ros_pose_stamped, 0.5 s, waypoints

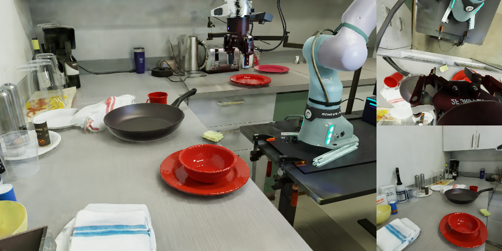R 323 -72 261, -4 4 -100, -19 98 5, 84. Camera 751 869 465, -24 -89 -39, -97 26 0
pose: {position: {x: 0.3226, y: -0.0721, z: 0.2609}, orientation: {x: 0.094, y: -0.995, z: -0.023, w: 0.017}}
gripper: {position: 0.0838}

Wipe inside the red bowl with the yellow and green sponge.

pose: {position: {x: 0.4075, y: -0.0455, z: 0.1654}, orientation: {x: -0.203, y: -0.979, z: -0.012, w: 0.007}}
